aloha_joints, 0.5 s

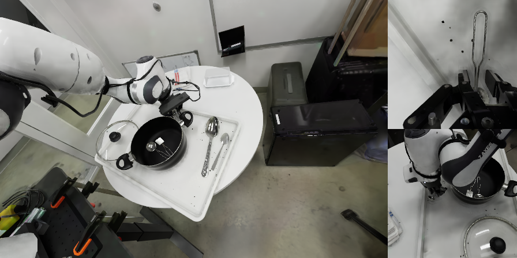R joints -11 74 16 -75 -27 146 -47, 686 32 17, 0 1 -100, -90 44 0, 30. Camera 391 -463 604, 35 49 -80, 52 -81 -26
[-0.193, 1.297, 0.276, -1.304, -0.472, 2.550, -0.821, 0.34]

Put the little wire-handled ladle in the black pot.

[-0.194, 1.296, 0.275, -1.311, -0.470, 2.552, -0.822, 0.00]
